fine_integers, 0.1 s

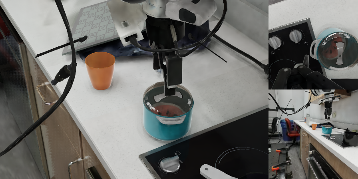R 609 121 159, 2 1 -100, 28 96 2, 88. Camera 217 -478 683, 38 70 -61, 88 -48 0
60892,12113,15937,4348,30948,266,8780

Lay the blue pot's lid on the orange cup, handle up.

62495,13010,15962,4617,31047,-86,8780
